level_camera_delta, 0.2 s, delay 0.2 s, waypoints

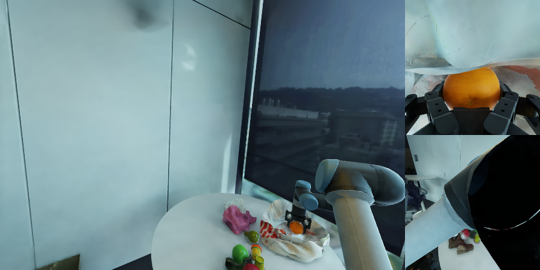R 625 672 913, 0 100 0, 83 0 -56, 68. Camera 707, 1 14 99, 100 -7 0

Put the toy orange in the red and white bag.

R499501499500500500515
